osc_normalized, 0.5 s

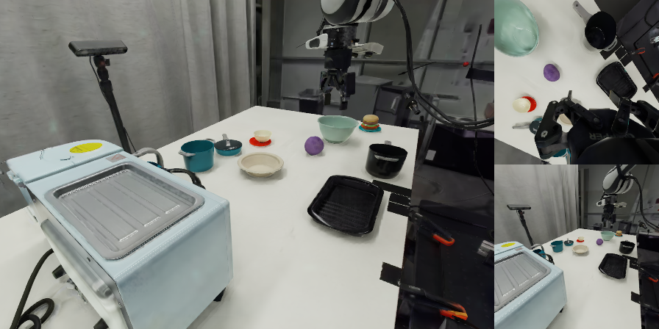R 484 -257 218, -9 2 -100, -73 68 8, 88. Camera 294 533 427, 48 -74 -47, -84 -54 -2

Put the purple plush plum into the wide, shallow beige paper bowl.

[0.217, -0.267, -0.156, -0.011, -0.056, 0.252, -1.00]
